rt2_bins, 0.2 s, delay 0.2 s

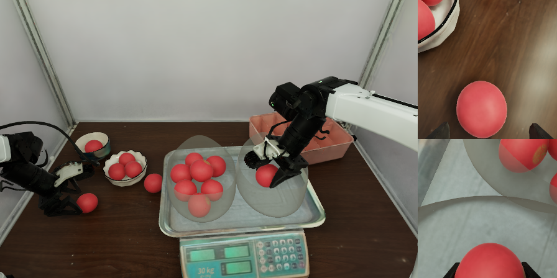R 287 -136 167, -11 43 -90, 89 45 10, 54. L 299 375 55, 15 -47 -87, -93 -38 4, 75. Camera -162 14 657, 77 -1 -64, -1 -100 0

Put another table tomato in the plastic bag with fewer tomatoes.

0 127 130 123 128 128 129 116 129 125 122 128 128 128 50
